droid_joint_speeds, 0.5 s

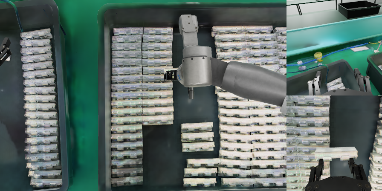R joints 73 33 -97 -95 147 22 -69, 421 -93 104, 18 2 -98, 1 -100 -1, 55. L joints 14 28 -29 -125 -30 46 -25, 464 339 325, 92 -25 -29, -26 -97 1, 72. Camera 177 20 1046, 20 -1 -98, -4 -100 0

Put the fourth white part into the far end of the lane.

[0.01, -0.07, 0.10, 0.51, -0.08, 0.42, 0.18, 0.39, 0.00, 0.00, 0.00, 0.00, 0.00, 0.00, 0.00, 0.00]
